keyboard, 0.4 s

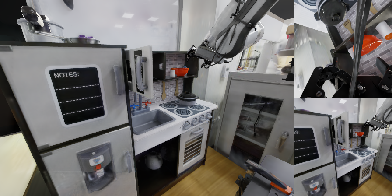R 300 25 730, -14 62 77, -90 -41 17, 90. Camera 312, -1 31 95, 100 4 0

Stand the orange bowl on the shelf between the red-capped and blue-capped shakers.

> r1 x1
